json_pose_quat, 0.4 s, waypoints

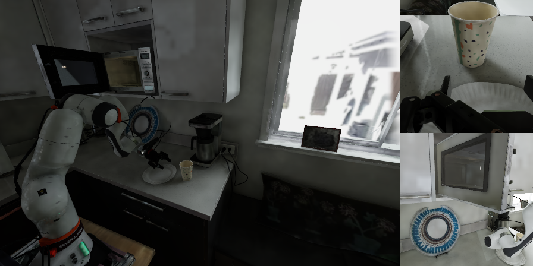R 537 -137 80, 2 -92 -39, -100 -1 -2, 88. Camera -188 -683 644, 86 36 -36, 38 -92 -2
{"arm": {"position": [0.537, -0.137, 0.080], "rotation": [0.382, 0.591, -0.589, 0.397], "gripper": 0.088}}

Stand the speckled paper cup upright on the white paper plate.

{"arm": {"position": [0.542, -0.140, 0.083], "rotation": [0.399, 0.588, -0.577, 0.403]}}
